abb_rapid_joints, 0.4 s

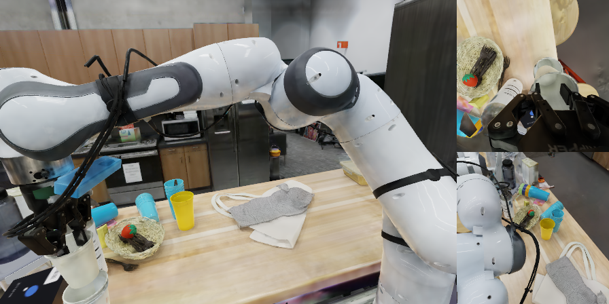R joints 48 33 37 -74 -21 100 11, 672 -207 194, -1 -2 -100, 29 96 -2, 43. Camera 444 220 470, -26 -93 -27, -95 29 -8
MoveAbsJ [47.8,32.9,36.6,-73.9,-21.2,100.3,10.7], vmax, fine, tool0;
g_MoveTo 43.4;

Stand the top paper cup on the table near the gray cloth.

MoveAbsJ [47.7,32.6,37.0,-72.7,-19.7,98.8,10.3], vmax, fine, tool0;
